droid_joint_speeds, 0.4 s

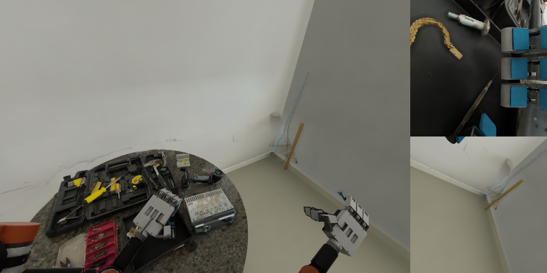R joints 114 -88 22 30 -64 -105 -10, 561 -507 45, 70 11 -71, -12 99 3, 142, tips -101 -34 150, -164 -200 127, -134 -219 125, -105 -237 123. L joints -123 -83 4 75 81 -61 73, 534 143 19, 35 6 -94, 94 4 35, 17, tips -99 71 132, -89 99 124, -63 114 123, -35 126 115. Torso joints 500. Base. Camera 122 -1 719, 83 0 -55, 0 -100 0

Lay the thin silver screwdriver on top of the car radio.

[0.00, 0.00, 0.00, 0.00, 0.00, 0.00, 0.00, 0.00, 0.000, 0.000, 0.000, 0.000, 0.000, 0.000, 0.000, 0.000, 0.000, 0.000, 0.000, 0.000, -0.05, 0.05, -0.10, 0.30, -0.39, 0.02, 0.37, 0.87, 0.000, 0.000, 0.000, 0.000, 0.000, 0.000, 0.000, 0.000, 0.000, 0.000, 0.000, 0.000, 0.000, 0.000, 0.000, 0.002]
